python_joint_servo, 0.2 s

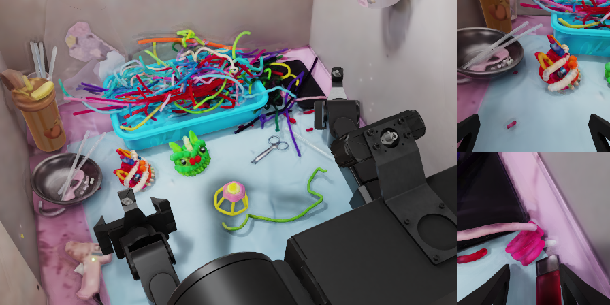R joints -20 0 -7 -78 11 -22 58, 521 -320 15, 55 -39 -74, -50 -86 9, 47. L joints -5 -5 1 104 6 0 -31, 438 225 68, 93 -1 -38, -1 -100 1, 100. Camera -147 288 929, 57 -28 -77, -43 -90 0
right.servo_j([-0.346, -0.006, -0.117, -1.353, 0.192, -0.389, 1.006])
right.gripper.move(0.047)
left.servo_j([-0.092, -0.089, 0.011, 1.821, 0.103, 0.007, -0.545])
left.gripper.move(0.100)

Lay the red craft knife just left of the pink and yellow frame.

right.servo_j([-0.346, 0.009, -0.120, -1.345, 0.199, -0.389, 1.006])
right.gripper.move(0.037)
left.gripper.move(0.099)
